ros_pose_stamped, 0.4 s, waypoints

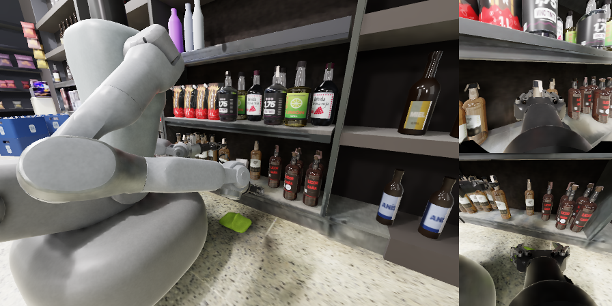R 300 -342 127, 78 20 -59, 27 -96 3, 97. L 564 -23 249, 93 -36 0, -36 -93 0, 28. Camera -320 -655 517, 79 54 -29, 56 -83 0
right_pose: {position: {x: 0.2998, y: -0.3425, z: 0.1274}, orientation: {x: -0.883, y: -0.128, z: -0.449, w: 0.048}}
right_gripper: {position: 0.0966}
left_pose: {position: {x: 0.5637, y: -0.0225, z: 0.2493}, orientation: {x: 0.696, y: -0.127, z: 0.695, w: 0.129}}
left_gripper: {position: 0.0280}

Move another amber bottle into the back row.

left_pose: {position: {x: 0.5676, y: 0.1301, z: 0.2460}, orientation: {x: 0.705, y: -0.083, z: 0.700, w: 0.082}}
left_gripper: {position: 0.0000}
